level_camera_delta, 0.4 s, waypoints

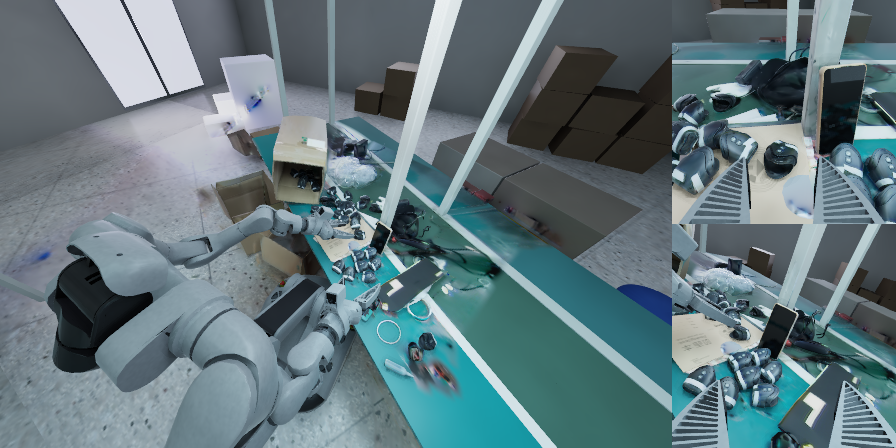R 89 685 361, 45 40 80, 89 -31 -35, 119. L 61 765 675, 77 53 36, 43 -1 -90, 72. Camera 871, 1 73 68, 100 -1 0

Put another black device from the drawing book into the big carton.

L531535516501507499502
